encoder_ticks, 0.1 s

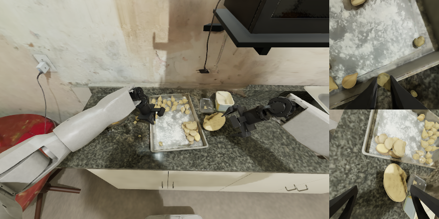R joints -15 -62 24 117 6 -11 69, 491 -231 173, 20 49 -85, 89 26 36, 89. L joints 51 42 -64 -87 -6 17 78, 585 127 72, -11 -33 -94, -94 33 -1, 21. Torso joints -81. Base. Head 0 50. Camera 163 62 691, 64 0 -77, -1 -100 -1
1872,1343,2326,3379,2116,1921,2831,89,2625,2530,1315,1054,1984,2241,2936,21,-81,0,0,2048,2048,2618

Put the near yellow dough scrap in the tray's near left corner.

1872,1343,2326,3379,2116,1921,2831,89,2604,2533,1307,978,1976,2310,2922,17,-81,0,0,2048,2048,2620
